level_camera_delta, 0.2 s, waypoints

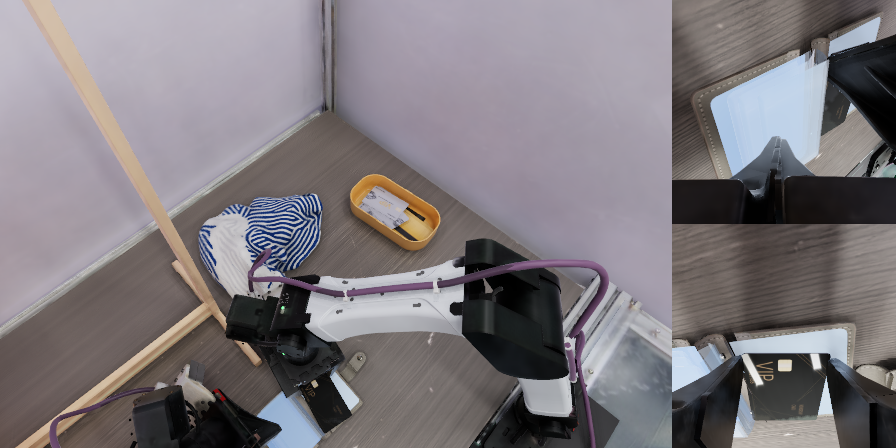R -39 742 174, -5 100 7, 84 1 55, 53. L -100 728 96, 42 74 53, 57 -66 48, 0. Camera 759, 0 84 54, 100 0 0

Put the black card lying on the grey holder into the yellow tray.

R507498510500490498493 L498507495496499502501
